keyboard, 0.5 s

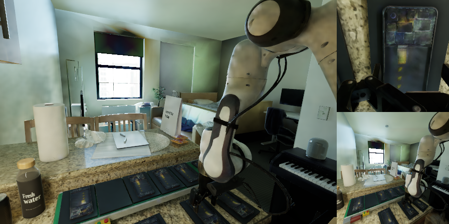R 169 515 581, -1 100 0, -88 -1 -48, 89. Camera 547, 1 20 98, 100 -4 0

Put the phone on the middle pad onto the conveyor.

> f5
